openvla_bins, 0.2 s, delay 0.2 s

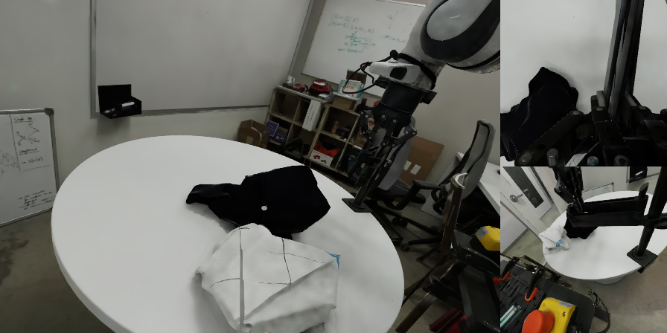R 295 -34 617, -28 85 44, 77 47 -42, 20. Camera 381, 26 -88 -41

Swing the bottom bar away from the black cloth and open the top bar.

148 135 126 135 106 119 0
